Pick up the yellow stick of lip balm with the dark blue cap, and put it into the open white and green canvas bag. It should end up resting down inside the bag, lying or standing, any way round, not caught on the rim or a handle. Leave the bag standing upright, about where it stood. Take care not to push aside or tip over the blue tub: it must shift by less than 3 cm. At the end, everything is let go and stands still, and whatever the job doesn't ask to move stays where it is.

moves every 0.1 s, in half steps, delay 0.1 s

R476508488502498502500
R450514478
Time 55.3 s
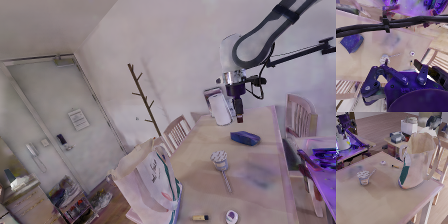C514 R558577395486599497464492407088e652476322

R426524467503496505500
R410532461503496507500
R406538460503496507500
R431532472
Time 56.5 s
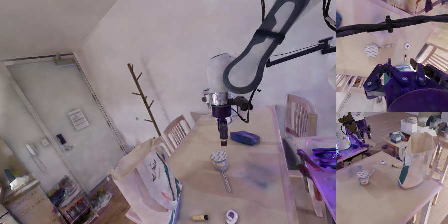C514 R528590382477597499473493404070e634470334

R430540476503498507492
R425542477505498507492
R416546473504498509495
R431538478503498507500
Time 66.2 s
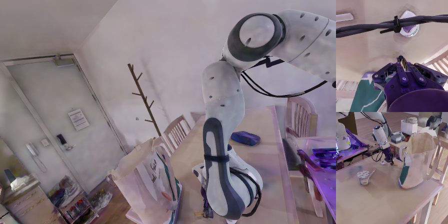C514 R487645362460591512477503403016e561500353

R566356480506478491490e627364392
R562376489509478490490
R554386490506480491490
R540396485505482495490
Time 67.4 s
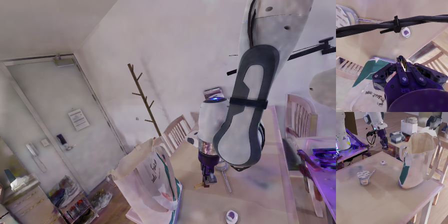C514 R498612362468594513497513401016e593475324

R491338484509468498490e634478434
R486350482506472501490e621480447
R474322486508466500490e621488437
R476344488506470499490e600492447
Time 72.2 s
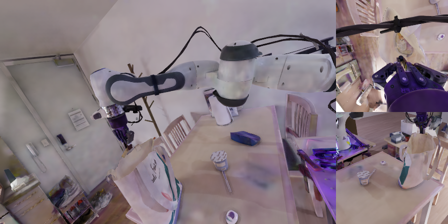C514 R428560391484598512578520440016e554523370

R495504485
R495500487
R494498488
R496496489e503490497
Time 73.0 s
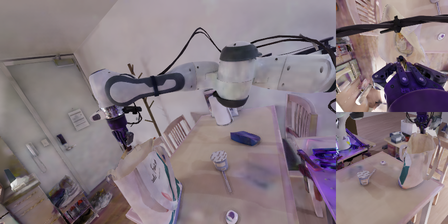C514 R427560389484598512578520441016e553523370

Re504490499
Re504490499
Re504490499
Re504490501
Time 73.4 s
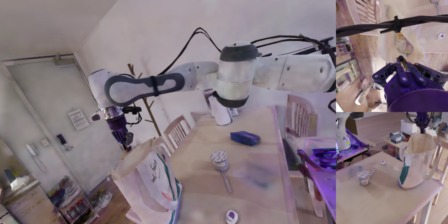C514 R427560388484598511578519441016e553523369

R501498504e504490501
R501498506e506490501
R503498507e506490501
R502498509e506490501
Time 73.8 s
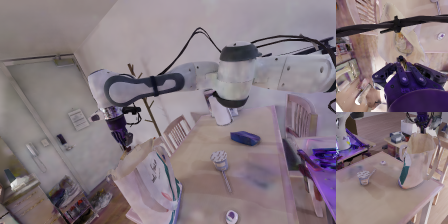C514 R427560388484598511579519441016e553523369

R502498511e505490503
R504498511e505490503
R503498513e505490503
R503498513e505490503
R503498513e505490503
R503498515e505490503
R503498515e505490503
R501518523502504500490
R500536529
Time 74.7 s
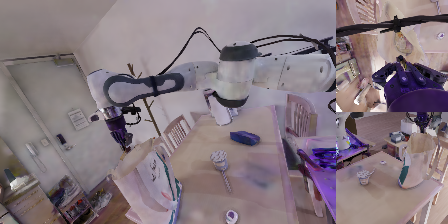C514 R427560387484598512579520442016e553523369

R494564536
R488586542504504501490
R484582535
R480588524
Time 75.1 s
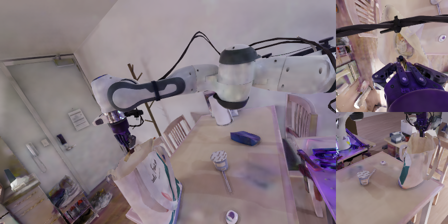C514 R427567392486598513578519441016e553525371

R480592514502500502490
R482576508
R480584506
R480588506
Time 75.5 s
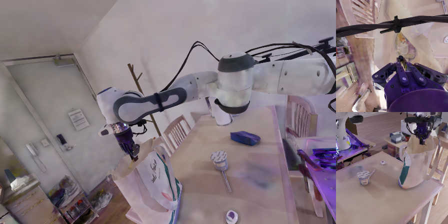C514 R426580394488598514578518441016e552531373

R482578506502500502490
R482582506e494538507
R482580508
R480576506
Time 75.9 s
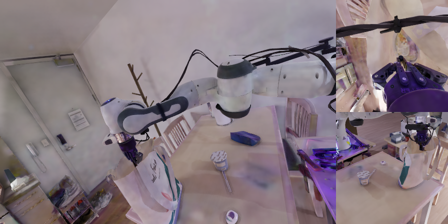C514 R425590395489598515579518441016e552535374

R481558502
R483552502
R483544502
R485540503
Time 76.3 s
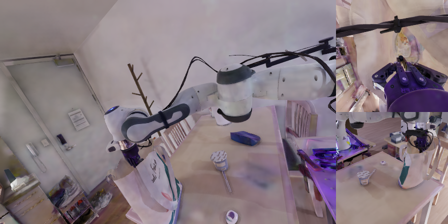C514 R424598395489598514579518441016e551539374

R485538503
R485536503
R485532503
R485532503
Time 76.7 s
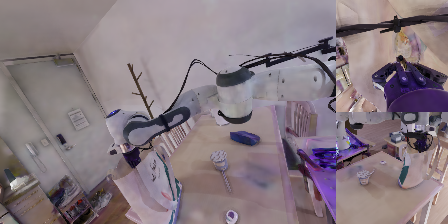C514 R424602395489598514579518441016e551541374

R485530503
R487530503
R487524503
R487518503
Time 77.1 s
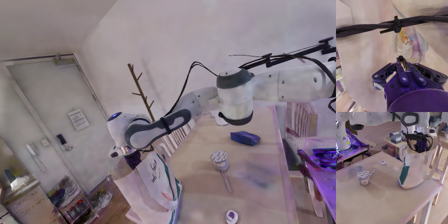C514 R424605395489598514579518441016e551542374

R487514503
R487510503
R487510503
R487510503
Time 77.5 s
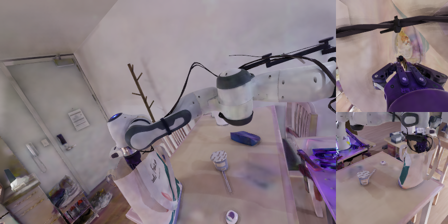C514 R423605395488598514579518441016e551543374

R491510502
R494508501
R496504501
hold
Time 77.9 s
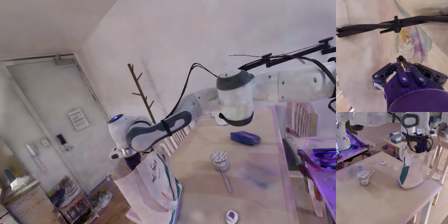C514 R422607395487598515578520441016e551543374

hold
hold
R500498502500502500519
R500498500500502500519
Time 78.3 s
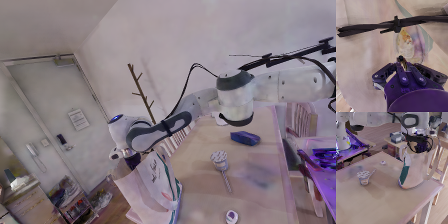C514 R422607395486598515578520441016e551543374

R500500500500500500518
R502500500500500500509
hold
hold
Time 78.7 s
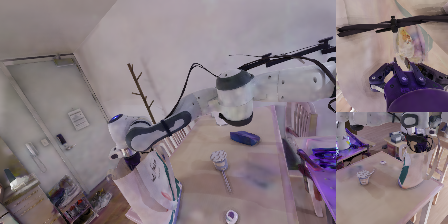C514 R422607395486598515578520441034e551543374

hold
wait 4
R504472499
R506446499
R511400496
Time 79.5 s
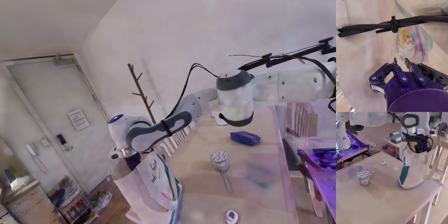C514 R422606396486598515578520440034e551542374

R518364492
R527340490498500498500
R532332487498498500500
R534334485496498499529
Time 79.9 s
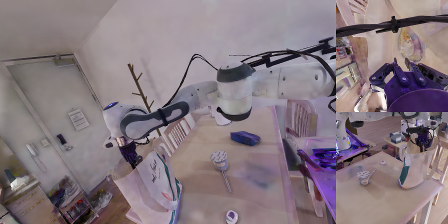C514 R422589396484597516577523440034e552536374

R536342486496496499529
R547350484497496497540
R553356481497496497533
R545400484497494495524
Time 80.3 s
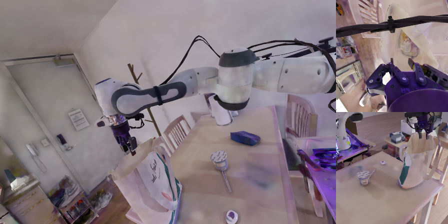C514 R425563395481597516575525439065e554525373

R536442488497494493515
R525480489497494493506
R519502488497494493500
R515506489497494493500
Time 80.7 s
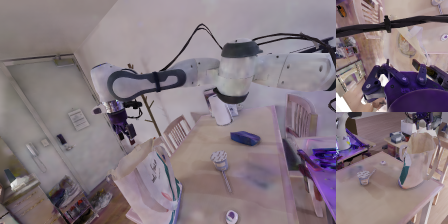C514 R428555394481597516575525439080e556521373

R515506489497494495500
R512502492497494495500
R509500496498496498500
R507498497
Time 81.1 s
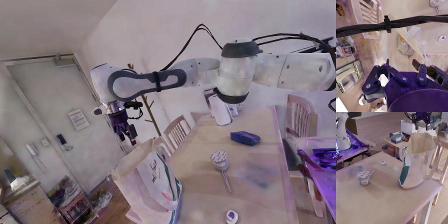C514 R429556393483597515577523440081e556521373

R502496498
R500494498
R500494498
hold
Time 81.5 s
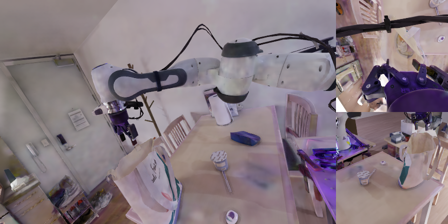C514 R430556393483597515577522441081e557521374

hold
hold
hold
hold
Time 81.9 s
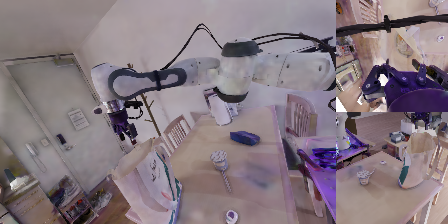C514 R430556393483597514577522441081e557521374

hold
hold
hold
hold
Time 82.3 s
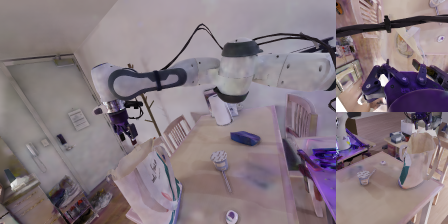C514 R430555393483597514577522441081e557520374

hold
hold
hold
hold
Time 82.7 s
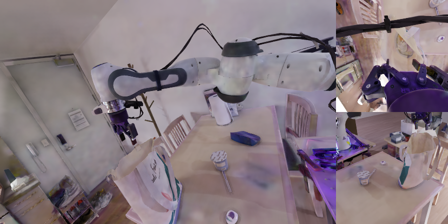C514 R430555393483597514577522441081e557520374

done
